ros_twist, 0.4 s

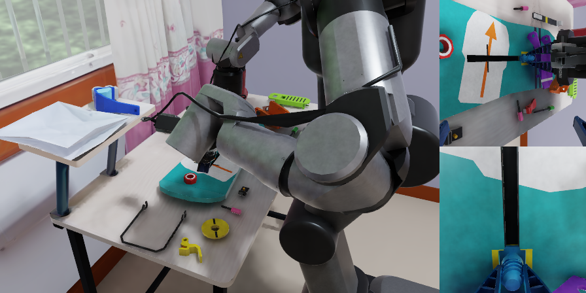R 336 -144 41, 0 1 -100, 100 4 0, 18. L 265 126 181, 34 -74 -58, 3 -60 80, 101. Camera -64 816 601, 35 -79 -50, -91 -41 0

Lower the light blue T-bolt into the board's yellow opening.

right_twist: {linear: {x: 0.000, y: 0.018, z: 0.000}, angular: {x: 0.00, y: 0.00, z: -0.01}}
right_gripper: {position: 0.000}
left_twist: {linear: {x: 0.000, y: 0.000, z: 0.000}, angular: {x: 0.00, y: 0.00, z: 0.00}}
left_gripper: {position: 0.101}
